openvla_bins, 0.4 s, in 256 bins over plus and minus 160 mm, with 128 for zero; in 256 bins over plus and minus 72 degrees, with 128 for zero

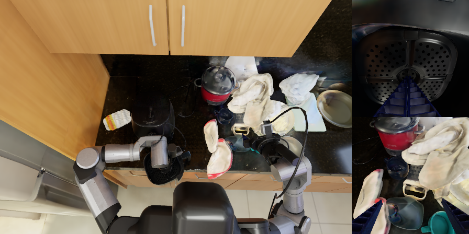R 378 77 1002, -17 -44 88, 98 -19 9, 103. L -67 260 1073, 4 42 91, 51 77 -38, 3. Camera 1122, -1 -44 -90

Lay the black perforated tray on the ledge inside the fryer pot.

128 128 128 128 128 128 255 128 132 136 128 128 128 0
